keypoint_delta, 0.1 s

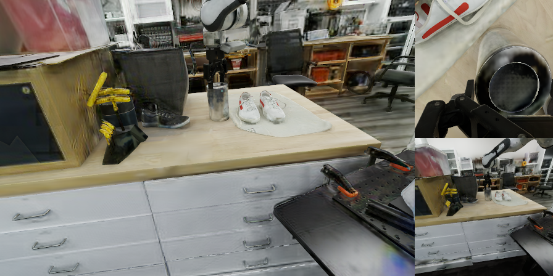R 24 239 926, 0 100 0, -57 0 -82, 87. Camera 388, -3 47 88, 100 7 0

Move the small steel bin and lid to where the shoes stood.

R498500501503501504498501497
